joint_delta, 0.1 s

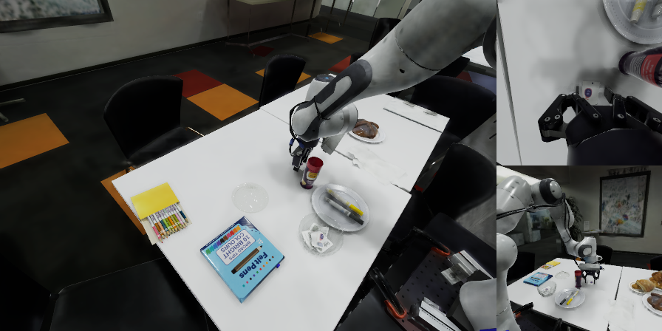R joints 12 44 -14 -110 20 151 -35, 602 -35 7, -2 -1 -100, -30 95 0, 64. Camera 248 528 607, 54 -46 -71, -58 -81 8

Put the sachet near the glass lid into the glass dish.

R499501501501500500500497
